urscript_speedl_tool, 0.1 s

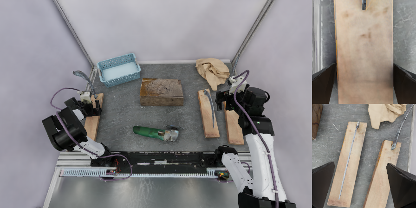R 330 608 372, -6 47 88, 97 -19 17, 86. L -446 837 433, -1 70 72, 100 0 1, 86. Camera 855, -3 87 49, 100 3 0

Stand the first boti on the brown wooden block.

speedl(in_tool([0.000, 0.000, 0.000, 0.00, 0.00, 0.00]), a=5) # right
rq_move(0) # right
speedl(in_tool([0.014, -0.004, -0.001, 0.00, 0.00, 0.00]), a=5) # left
rq_move(0) # left
